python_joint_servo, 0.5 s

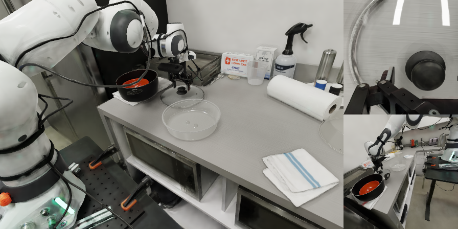R joints 16 73 6 -53 -9 125 15, 725 261 49, -1 -1 -100, -15 99 0, 84. Camera 41 -464 578, 52 64 -57, 71 -69 -12
arm.servo_j([0.282, 1.279, 0.109, -0.920, -0.158, 2.187, 0.257])
arm.gripper.move(0.084)

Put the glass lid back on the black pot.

arm.servo_j([0.285, 1.279, 0.109, -0.914, -0.158, 2.188, 0.253])
arm.gripper.move(0.032)
